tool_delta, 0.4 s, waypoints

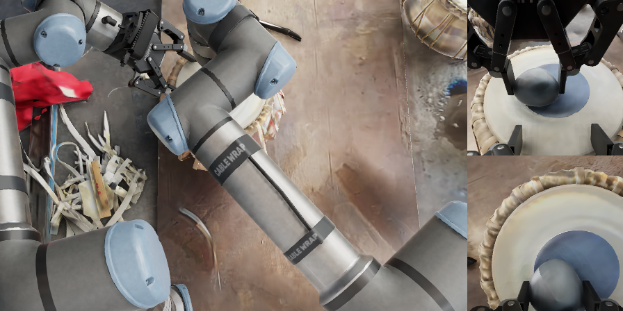R -32 1056 446, 1 100 4, -34 4 -94, 54. L -91 1068 446, 75 62 -23, -34 6 -94, 70. Camera 1368, 0 97 26, 100 0 0

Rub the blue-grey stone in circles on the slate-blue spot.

R496501498500500500460 L500500500500500500501
